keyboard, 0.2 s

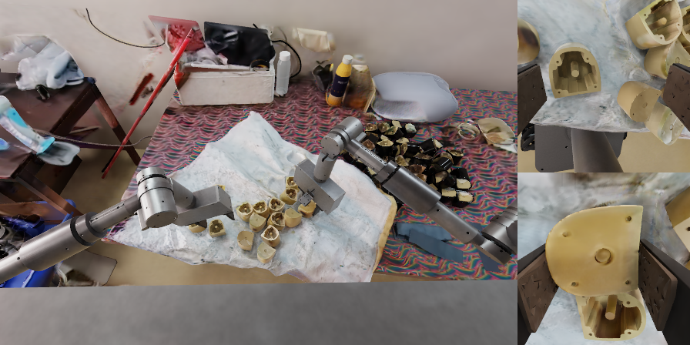R 173 720 385, 0 100 -1, -60 1 80, 46. L -115 659 309, 27 95 17, 94 -30 15, 78. Base. Camera 758, 0 81 59, 100 0 0

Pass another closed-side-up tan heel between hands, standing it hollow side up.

R> r20 s1 x46 L> d3 r4 w5 e2 l5
